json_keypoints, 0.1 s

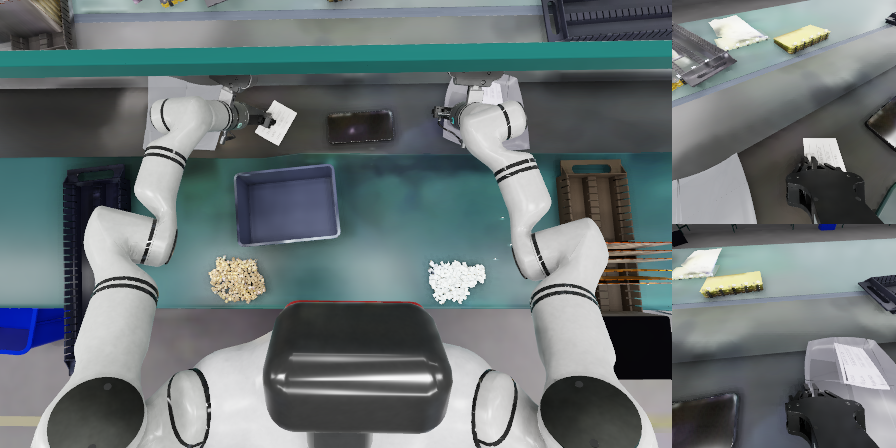R 527 -257 17, 48 -4 -88, -8 -100 1, 9. L 528 188 7, 41 -24 -88, -49 -87 1, 8. Camera 155 -5 822, 12 2 -99, 0 -100 -2
{"right": {"points": [469.8, -252.3, 122.3, 528.0, -243.0, 16.7, 525.8, -271.7, 16.9]}, "left": {"points": [479.7, 216.4, 112.5, 521.5, 175.7, 6.7, 535.4, 200.5, 6.5]}}

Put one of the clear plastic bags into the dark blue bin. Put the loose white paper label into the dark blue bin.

{"right": {"points": [469.8, -252.1, 122.2, 527.6, -247.4, 16.7, 526.1, -267.3, 16.8]}, "left": {"points": [479.6, 216.3, 112.5, 523.6, 179.4, 6.6, 533.4, 196.8, 6.5]}}
